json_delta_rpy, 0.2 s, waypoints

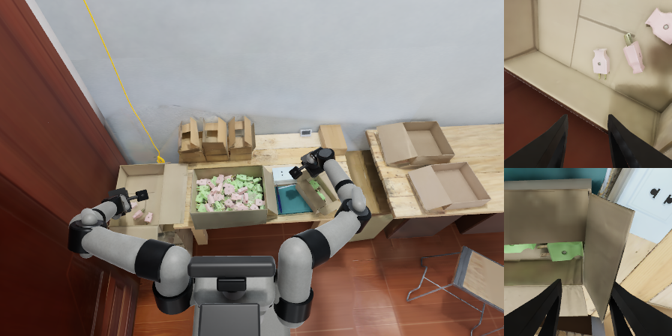R 537 -323 102, 8 -14 -99, 88 47 1, 42. L 418 497 73, 44 24 -87, -83 -26 -49, 36. Camera -163 -34 1239, 54 -2 -84, -2 -100 1

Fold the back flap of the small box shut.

{"right": {"position": {"x": -26.3, "y": -18.5, "z": 3.2}, "rotation": {"roll": -0.1, "pitch": 0.0, "yaw": -0.5}, "grip": 0.41}, "left": {"position": {"x": 0.0, "y": 0.1, "z": -0.1}}}
